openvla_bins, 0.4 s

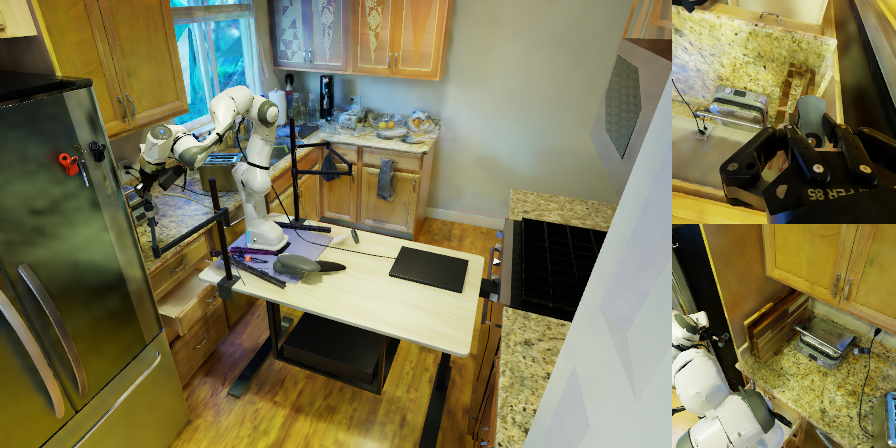R -770 -125 1619, -49 56 66, -26 63 -73, 32. Camera 1090, 0 -86 -50

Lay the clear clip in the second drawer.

116 157 151 124 143 116 0
